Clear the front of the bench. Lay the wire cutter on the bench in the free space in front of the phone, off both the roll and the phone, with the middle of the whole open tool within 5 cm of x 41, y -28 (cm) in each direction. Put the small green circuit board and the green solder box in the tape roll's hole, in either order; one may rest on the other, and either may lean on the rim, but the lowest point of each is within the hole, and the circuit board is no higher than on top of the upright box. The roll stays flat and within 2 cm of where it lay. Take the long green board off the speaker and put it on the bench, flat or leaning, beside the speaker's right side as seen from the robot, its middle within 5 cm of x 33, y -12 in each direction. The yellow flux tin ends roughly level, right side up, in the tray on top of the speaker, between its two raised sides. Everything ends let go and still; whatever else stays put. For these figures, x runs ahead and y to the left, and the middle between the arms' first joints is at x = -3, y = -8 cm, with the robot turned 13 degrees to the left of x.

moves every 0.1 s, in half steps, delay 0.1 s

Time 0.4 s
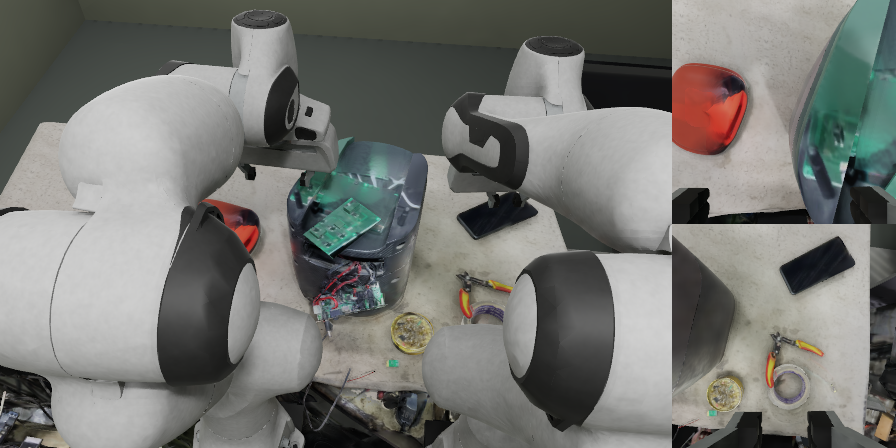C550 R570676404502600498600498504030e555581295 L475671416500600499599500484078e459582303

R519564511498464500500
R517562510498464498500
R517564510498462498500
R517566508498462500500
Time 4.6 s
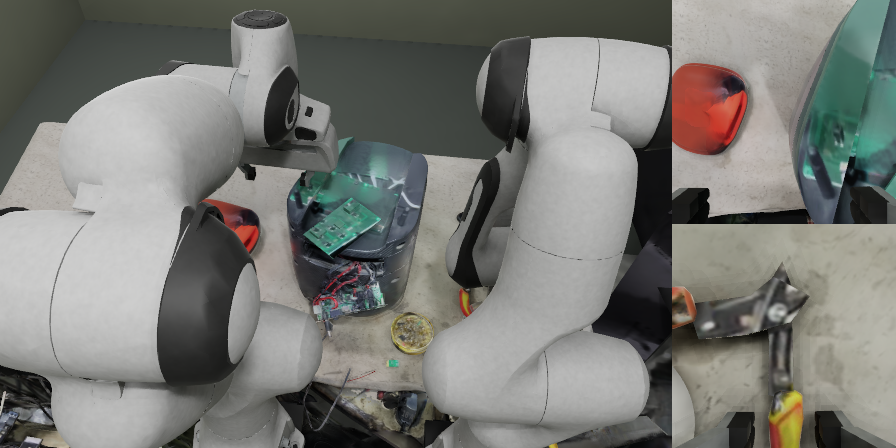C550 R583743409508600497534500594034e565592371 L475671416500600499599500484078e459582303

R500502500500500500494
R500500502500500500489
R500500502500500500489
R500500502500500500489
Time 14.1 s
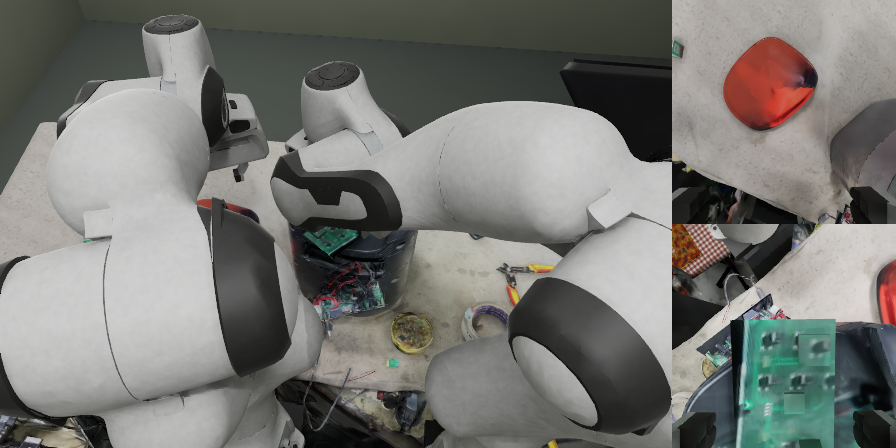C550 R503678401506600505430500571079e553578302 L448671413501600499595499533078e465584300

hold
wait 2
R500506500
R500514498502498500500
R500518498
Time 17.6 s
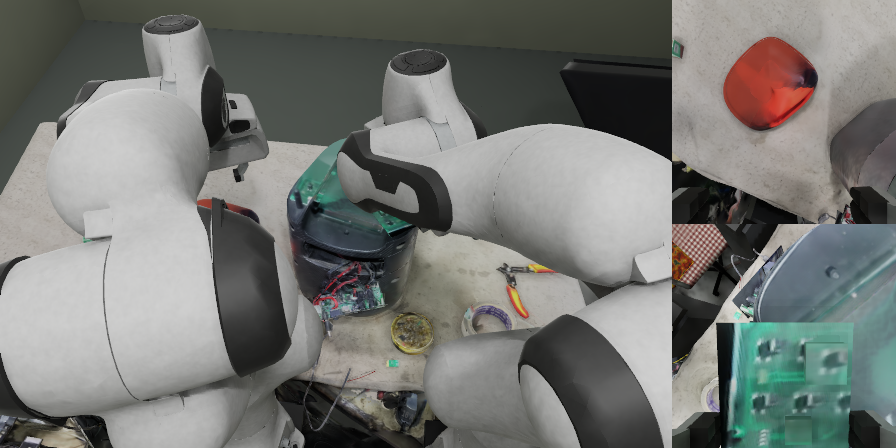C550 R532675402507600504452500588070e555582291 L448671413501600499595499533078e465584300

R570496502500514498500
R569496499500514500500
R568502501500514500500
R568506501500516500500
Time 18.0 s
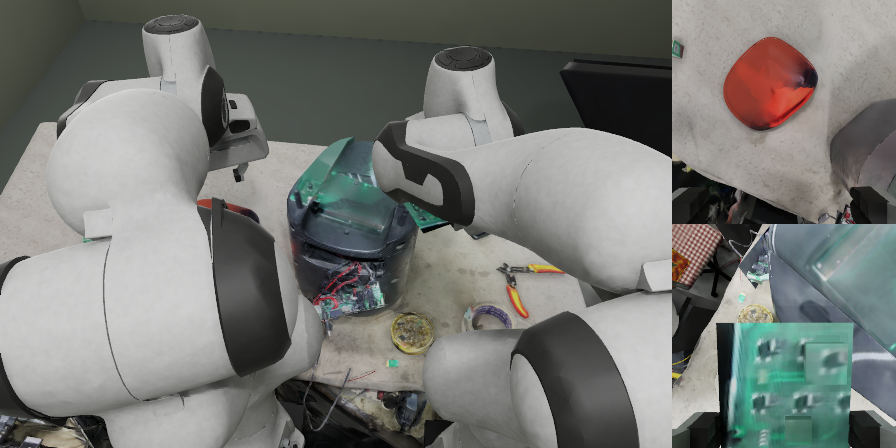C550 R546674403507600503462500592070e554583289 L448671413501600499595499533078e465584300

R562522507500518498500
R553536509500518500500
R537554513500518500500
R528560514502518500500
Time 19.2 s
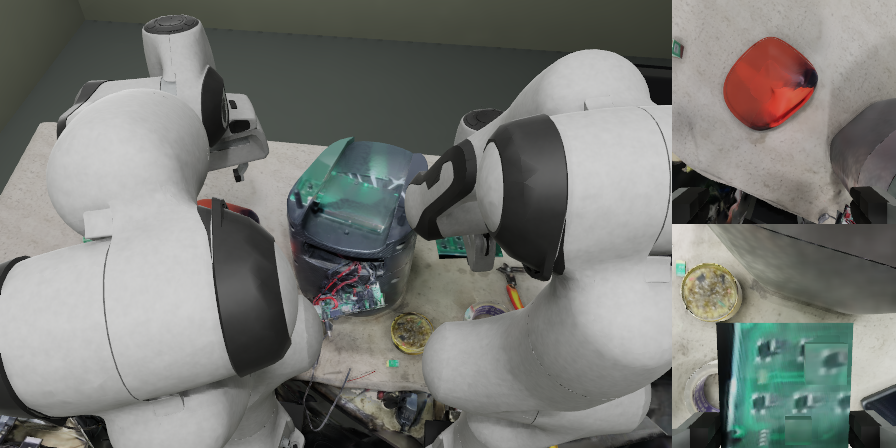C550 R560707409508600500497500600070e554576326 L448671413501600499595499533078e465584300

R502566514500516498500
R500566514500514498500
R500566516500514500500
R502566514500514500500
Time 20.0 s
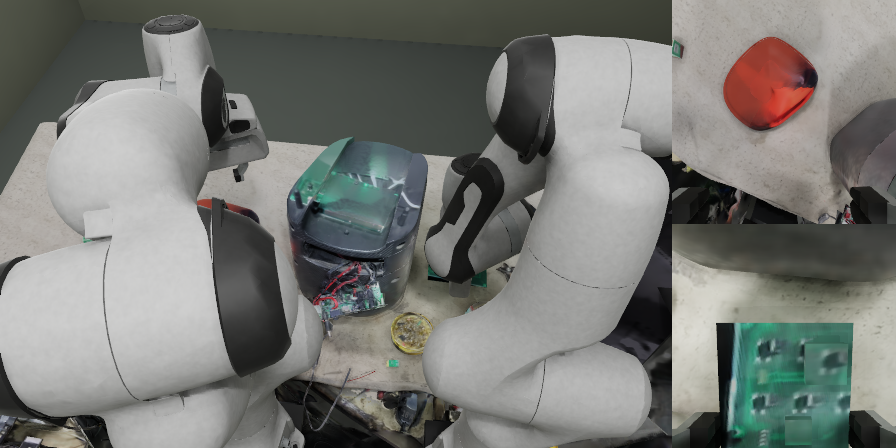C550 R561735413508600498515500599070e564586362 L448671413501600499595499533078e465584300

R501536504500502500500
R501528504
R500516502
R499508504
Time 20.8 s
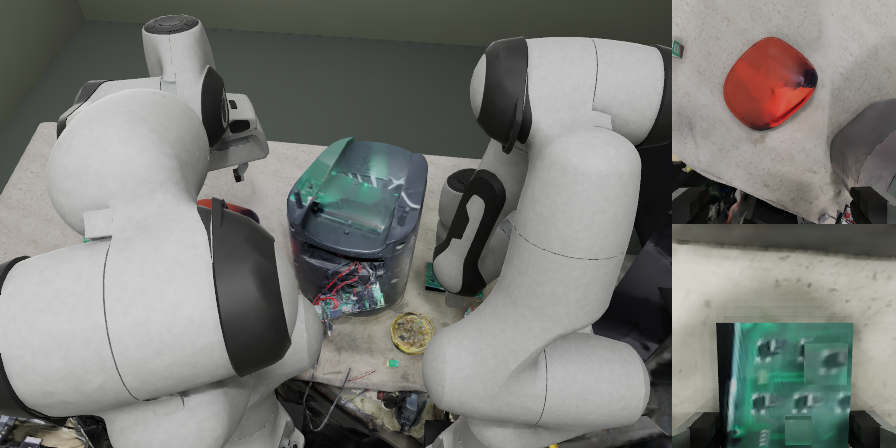C550 R561743414508600498516500599070e563592372 L448671413501600499595499533078e465584300

R500500500500500500507
hold
hold
hold
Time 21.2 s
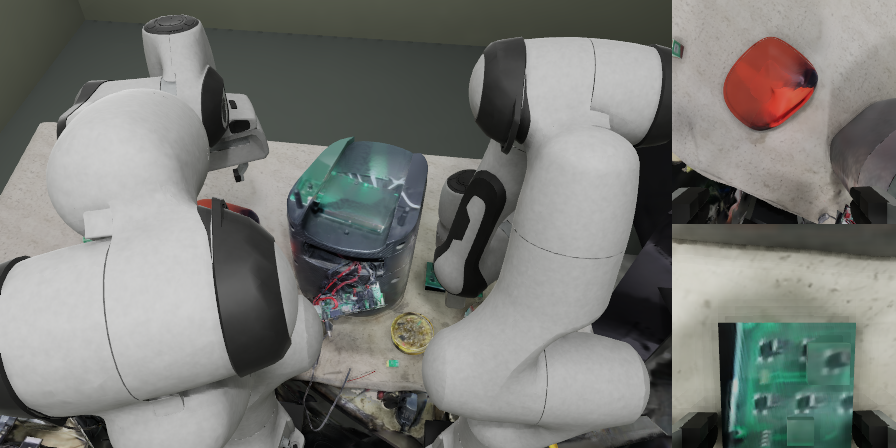C550 R561744414508600499516500599077e563592372 L448671413501600499595499533078e465584300

R500488500
R500476500
R500448498
R501430496
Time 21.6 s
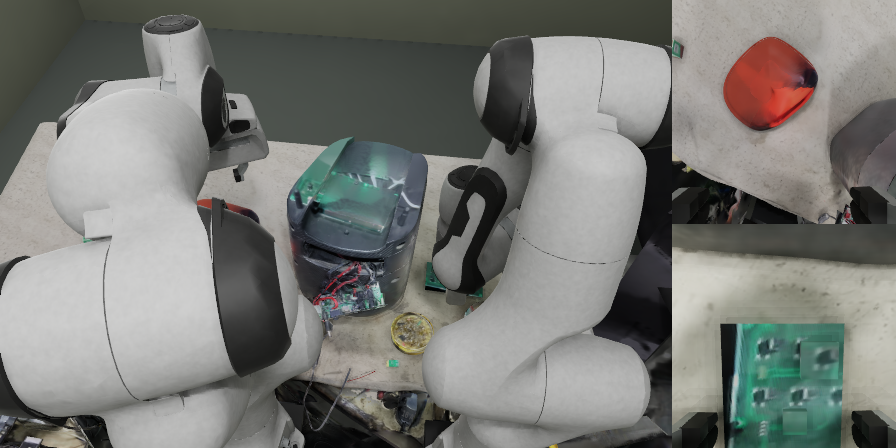C550 R561740414508600499516500599077e564590368 L448671413501600499595499533078e465584300

R501452496
R499486496
R496512497
R500504502
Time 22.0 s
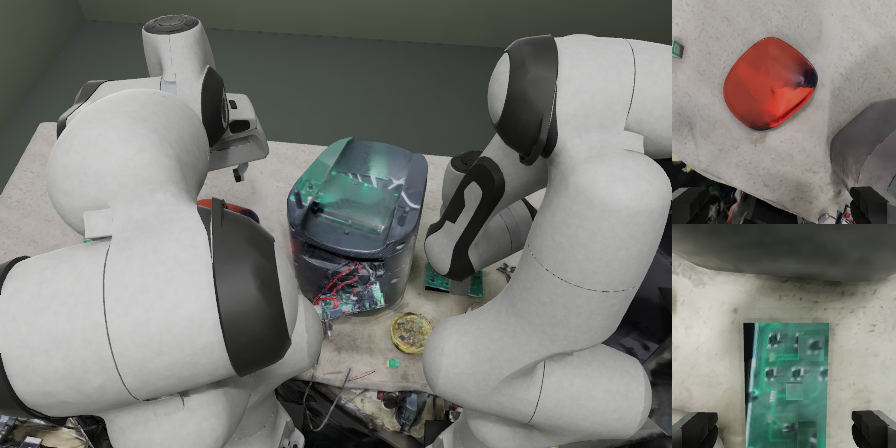C550 R561733414508600498516500599077e564585359 L448671413501600499595499533078e465584300

hold
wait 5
R504498501e500500500
R518492504501502496500e499496494
R539482509501502492500e496492485
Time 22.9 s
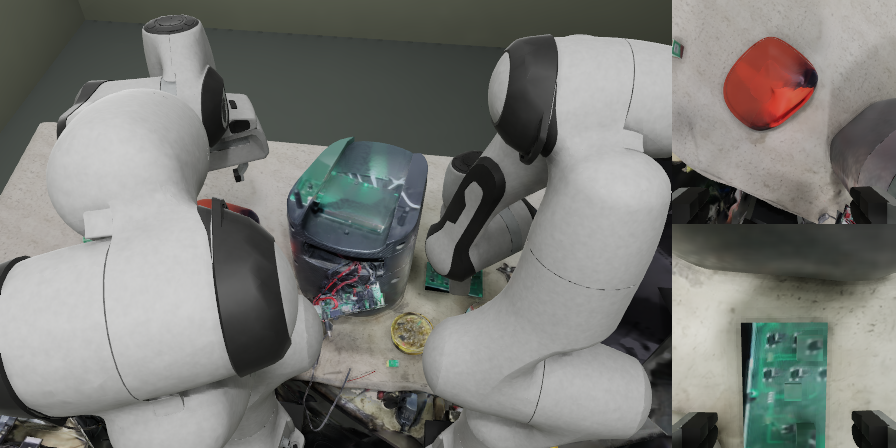C550 R562732414508600499517500599077e564585359 L448671413501600499595499533078e465584300

R558472516503500490500e495488475
R570462518504500488500e496486469
R583454515504502486500e497484461
R591442515504504486500e499482451
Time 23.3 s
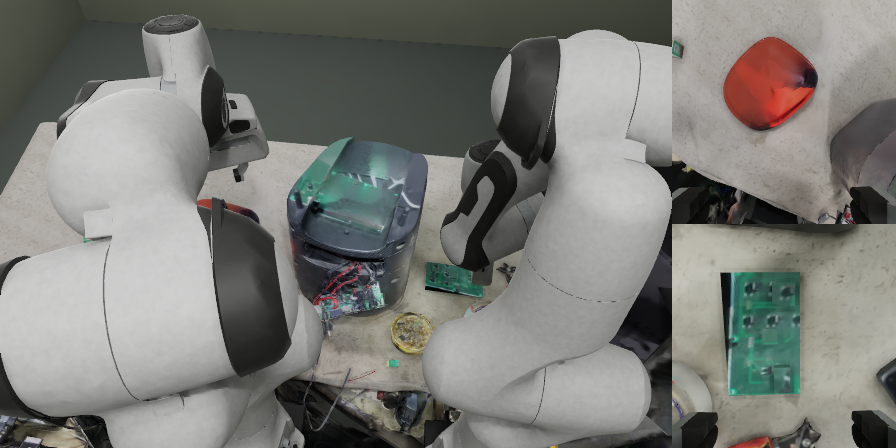C550 R574726417516599501518496598077e564582354 L448671413501600499595499533078e465584300

R595434511504504488500e503482446
R598430506504504488500e507482438
R597428497503506490500e511484435
R596428489503506494500e518488432
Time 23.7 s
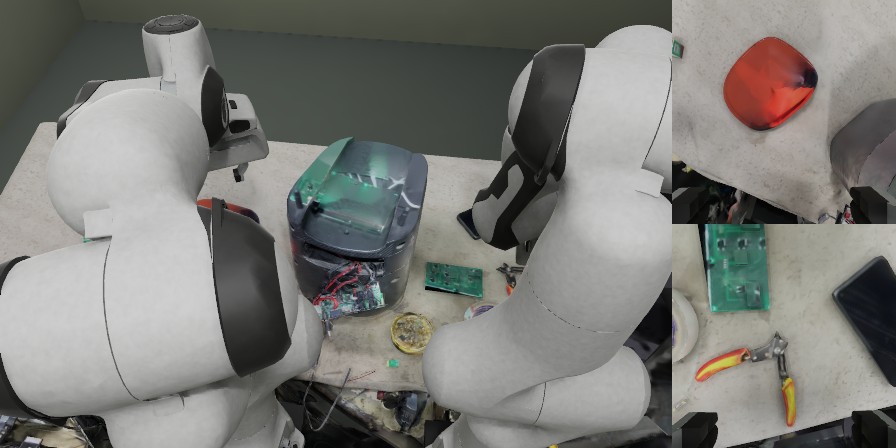C550 R594712419525597503521491597077e565579342 L448671413501600499595499533078e465584300

R590432480502506500500e526490427
R584438473501508504500e537496422
R588446462501508506500e545500419
R577462456501504510500e547506424
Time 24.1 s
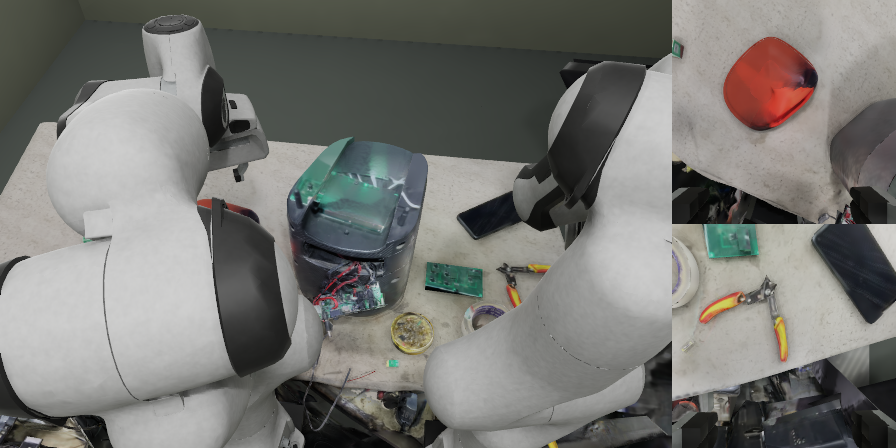C550 R613699414525597504527489596077e570577328 L448671413501600499595499533078e465584300

R559482456500504514500e545512436
R548494456498504516500e548516444
R543502455498502516500e550518446
R532512458498502518500e547522452
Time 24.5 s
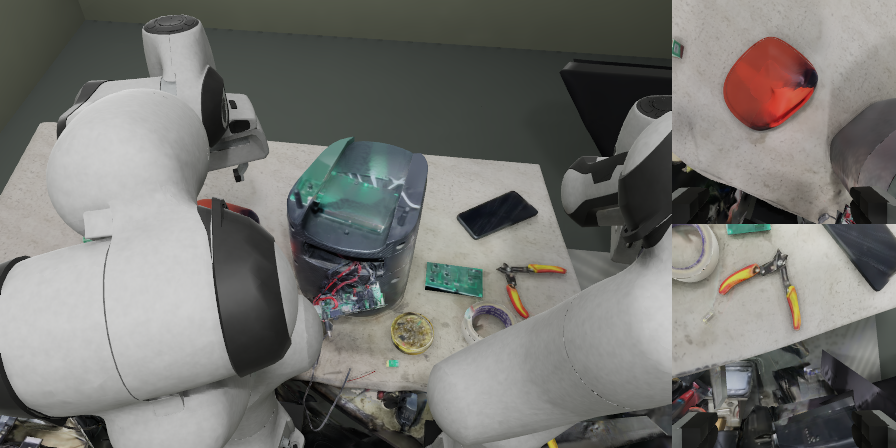C550 R625695405515599503531493595077e579579314 L448671413501600499595499533078e465584300

R523518463498500518500e544522462
R519520468498500516500e538520471
R513518476498500512500e531518478
R509516481497498510500e525514483
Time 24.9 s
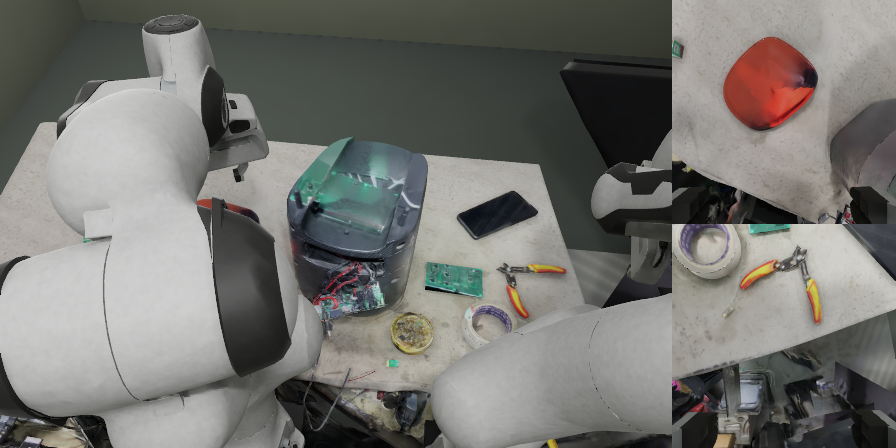C550 R629699397504600501533498594077e588583306 L448671413501600499595499533078e465584300

R503510490e515508492
Re506502499
hold
hold
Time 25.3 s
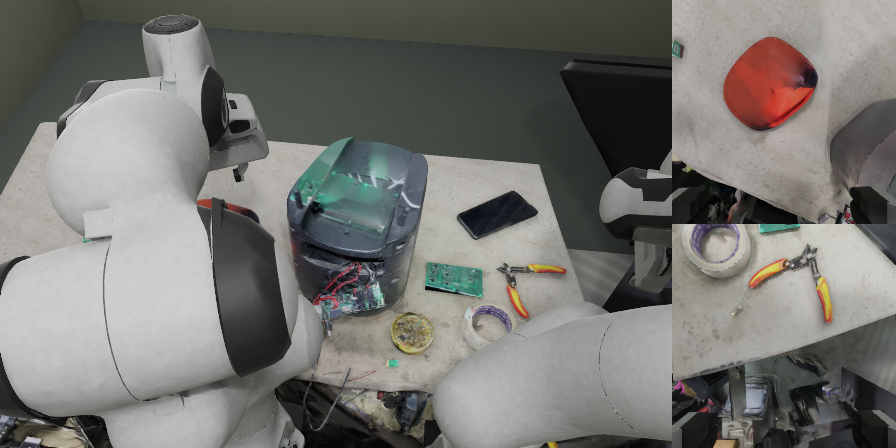C550 R630701394500600500532500595077e591585304 L448671413501600499595499533078e465584300

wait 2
L518500502502498502500
L536502505
L556502506502496502500
L558502506502494502500
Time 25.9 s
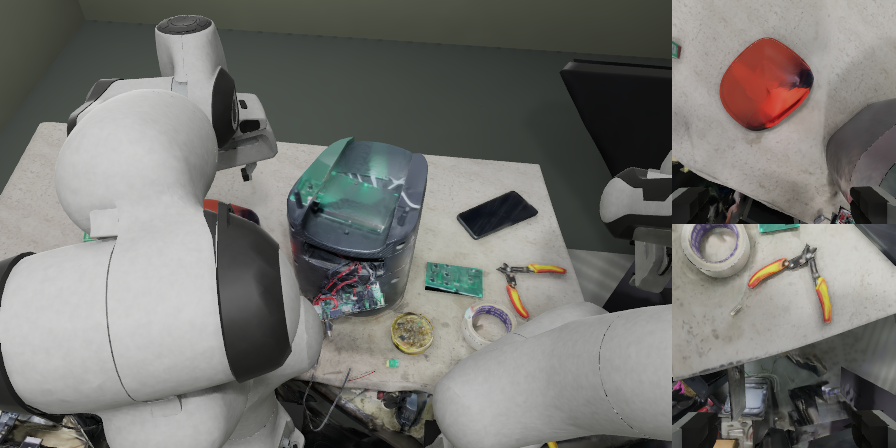C550 R630701395500600500532500595077e591585304 L453671413500600500594500534078e465584300

L564502507504494503500
L568502507504494503500
L570502508504494503500
L570502508504494503500
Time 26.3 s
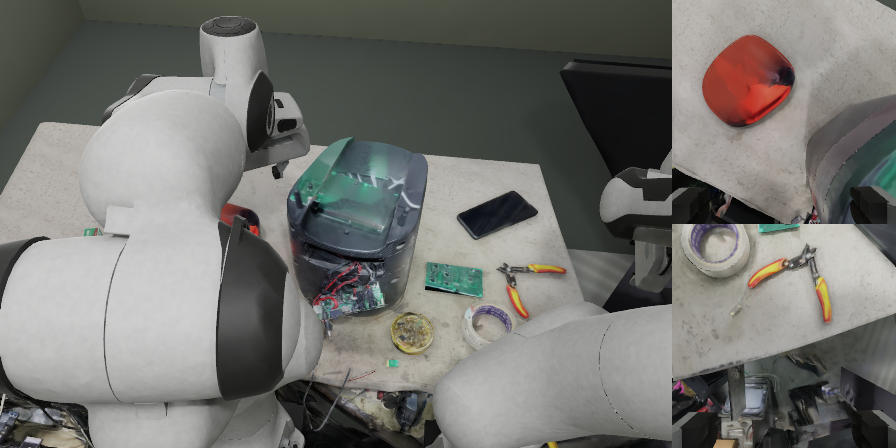C550 R630701395500600500532500595077e591585304 L466672415498600502593501537078e465584300

L571504510504494501500
L569504510504494503500
L569502510504494503500
L569502510504494503500
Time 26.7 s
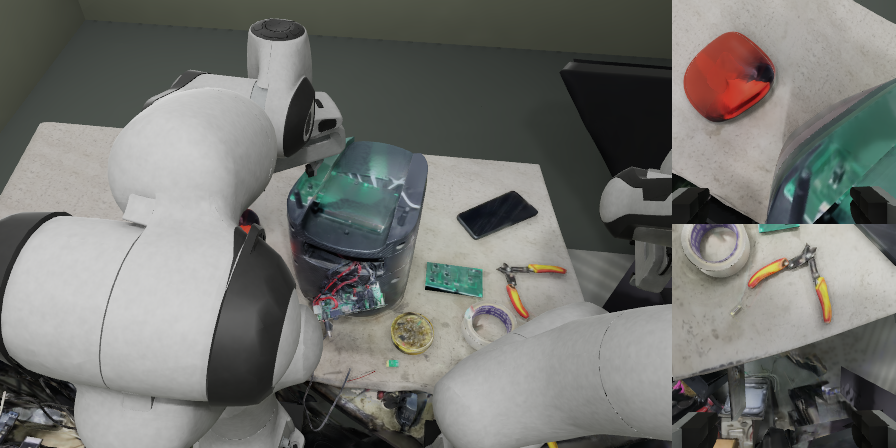C550 R630701395500600500532500595077e590585304 L480672417496600505591502541078e466583302

L571502510502494502500
L569504512502492502500
L571502512504494503500
L569502510504494503500
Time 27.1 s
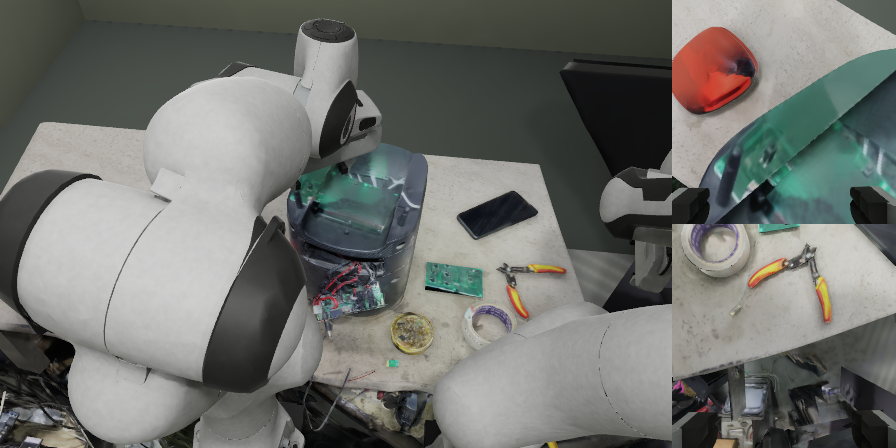C550 R630701395500600500532500595077e590585304 L494673419494600507589502545078e468581306

L570502508504494503500
L569502510502494502500
L569504510502494502500
L569502510504494503500
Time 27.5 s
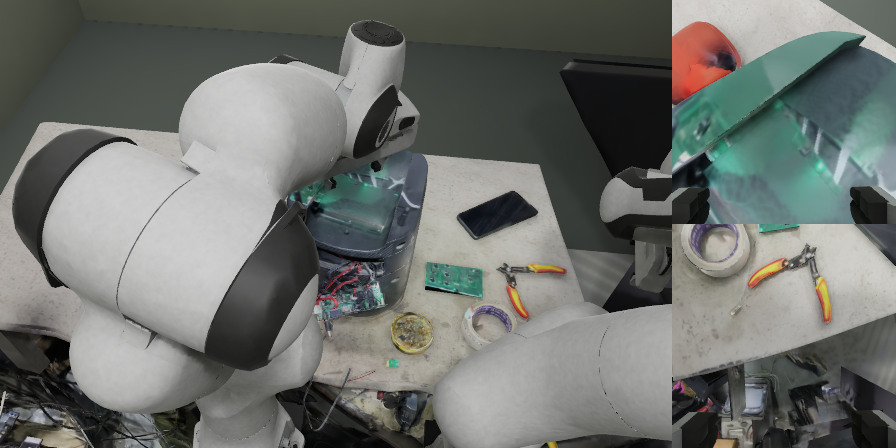C550 R630701395500600500532500595077e590585304 L509673420492599509587503549078e470579312

L567500511506494503500
L567502511503494505500
L567504511501494504500
L569502512504494503500
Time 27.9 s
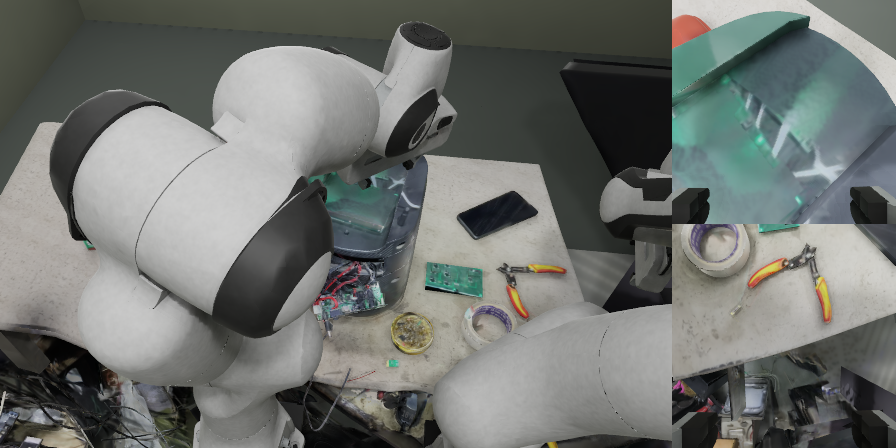C550 R630701395500600500532500595077e590585304 L523674422490599511585503553078e473578320

L567500511504494503500
L567502511503494505500
L567504511503494505500
L569504512503494505500
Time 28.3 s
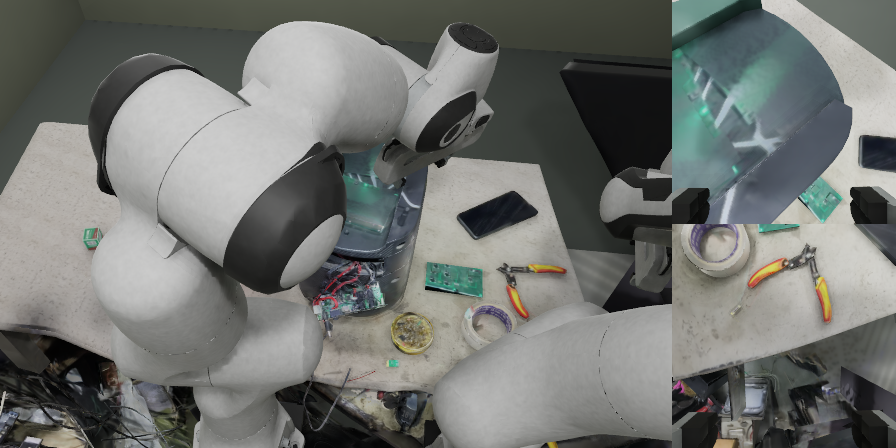C550 R630701395500600500532500595077e590585304 L537675423488598513583502556078e476577329

L566508507503492505500
L566514503503492505500
L561526500503492505500
L555534496505492505500
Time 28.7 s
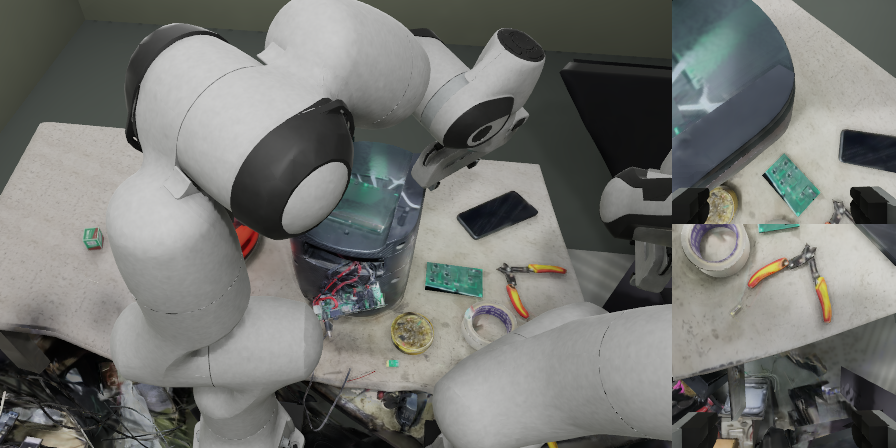C550 R630701395500600500532500595077e590585304 L551677424485598515580503560078e478578342

L544546488505492505500
L537554483505492505500
L523560477505492505500
L515560478506494503500
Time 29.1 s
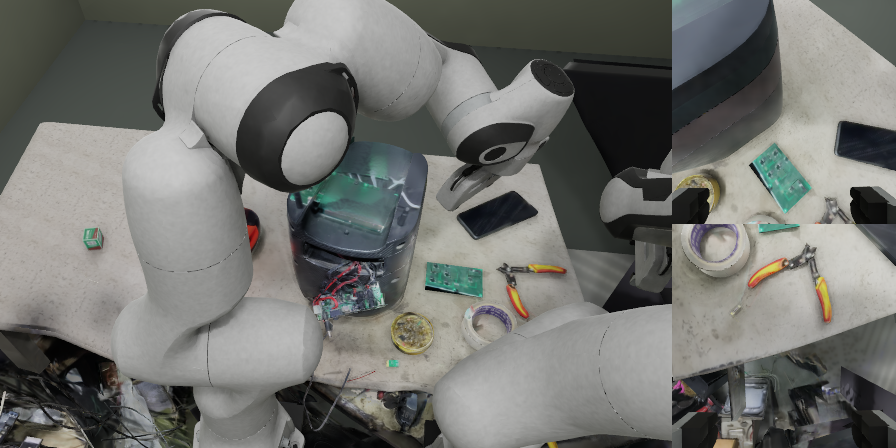C550 R630701395500600500532500595077e590585304 L560687421482597517576503565078e480580356

L507560477506494503500
L504562474506494503500
L504564474504494503500
L504564474504494503500
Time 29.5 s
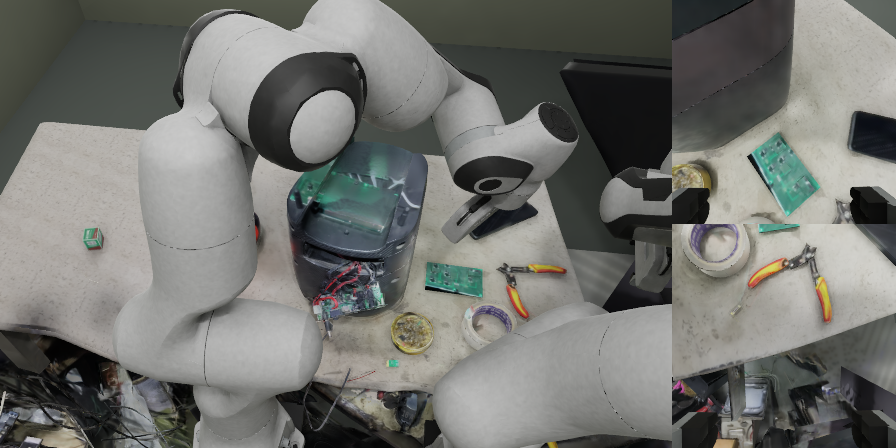C550 R630701395500600500532500595077e590585304 L561700415479596518573503568078e483584364

L500560474506494503500
L498558467506494503500
L491554462506494503500
L487554462506494503500
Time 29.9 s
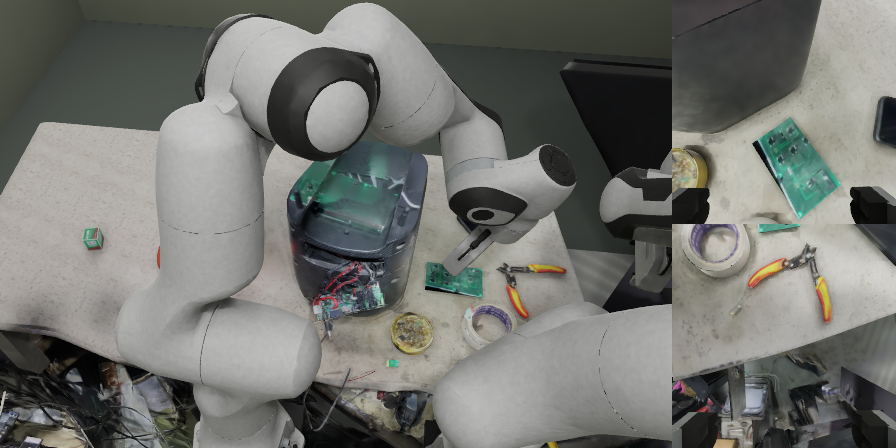C550 R630701395500600500532500595077e590585304 L561712408476595519570503572078e486587369

L483548459506494503500
L482546453506494503500
L476538452506494503500
L473536450506494503500
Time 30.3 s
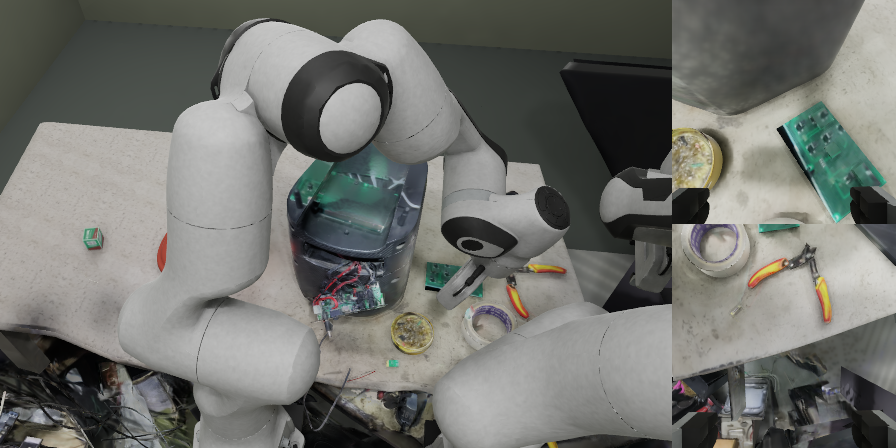C550 R630701395500600500532500595077e590585304 L557722398473594521566502575078e490589371

L469530449504494501500
L467526449504496501500
L480512473
L481508477506498503500
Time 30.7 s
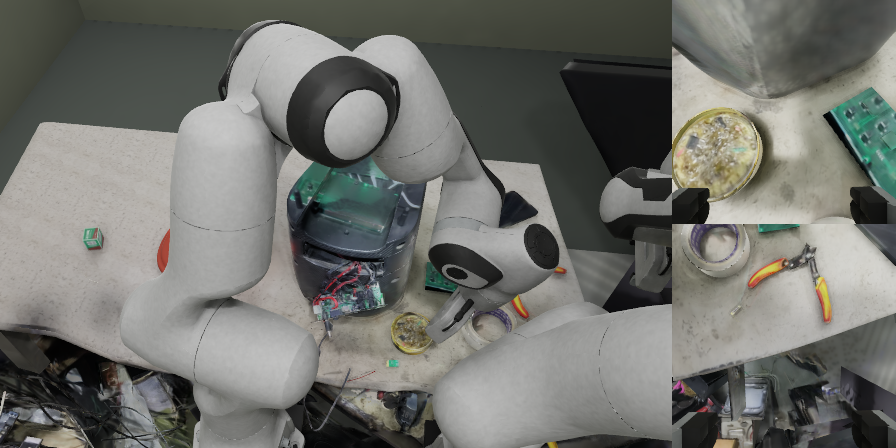C550 R630701395500600500532500595077e590585304 L551728388471593522564502577078e491589369

L483510475504496501500
L475516464504496503500
L488508482
L491502493
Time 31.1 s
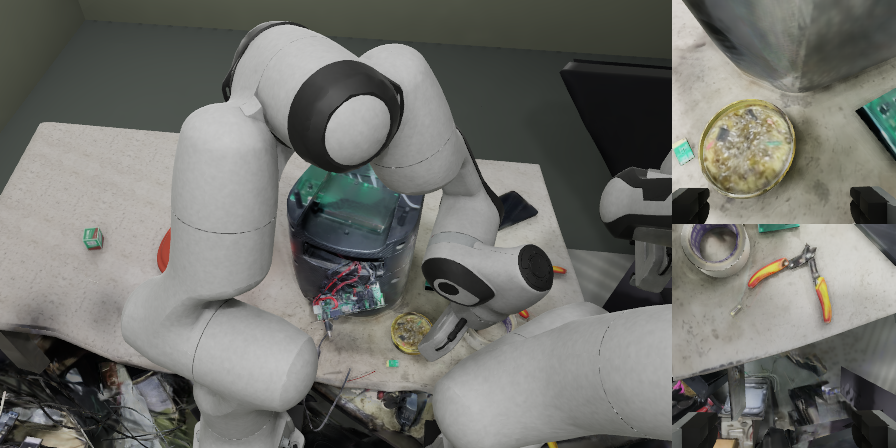C550 R630701395500600500532500595077e590585304 L547731382469592522562501579078e492589368

L489504490504498501500
L486506482
L492506487
L493504491
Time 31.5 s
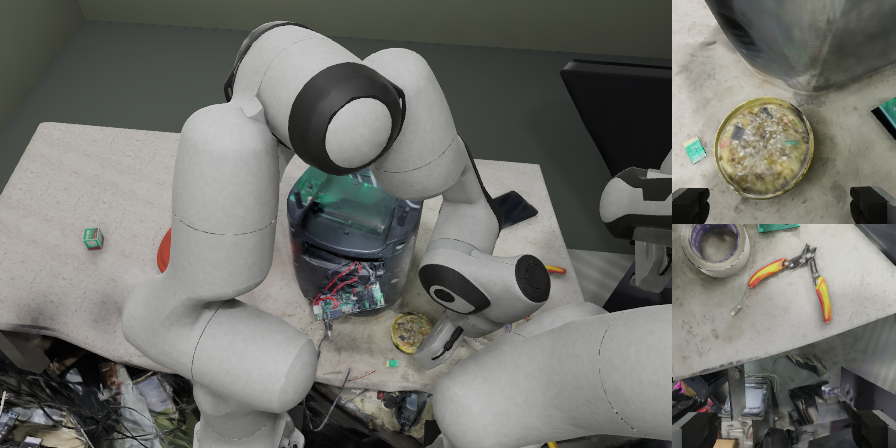C550 R630701395500600500532500595077e590585304 L545732379468592523561501579078e493589367

L491504493502498500500
L491504491
L493502491
L497502495
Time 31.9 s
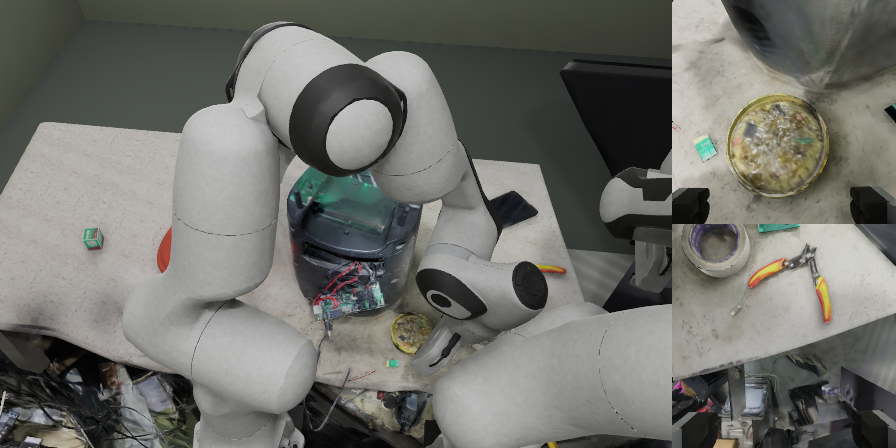C550 R630701395500600500532500595077e590585304 L544733377468592523560501580078e493589367

hold
hold
L499498504
hold
hold
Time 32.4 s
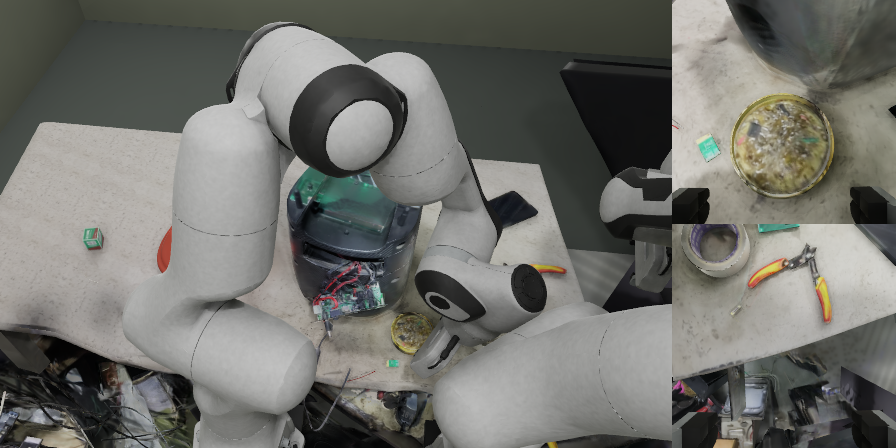C550 R630701395500600500532500595077e590585304 L543733376468592524560500580078e493589367

hold
hold
L500508502
L498514502
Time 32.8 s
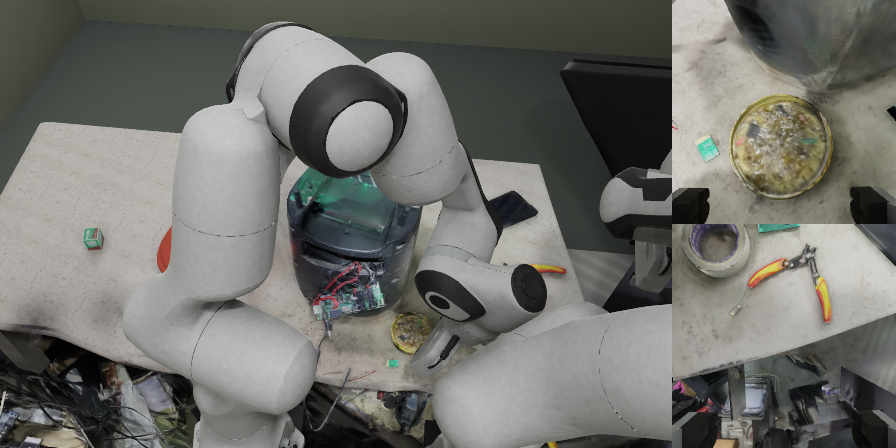C550 R630701395500600500532500595077e590585304 L543733376468592524560500580078e493589367

L498524502
L499528504
L501526504
L499520504
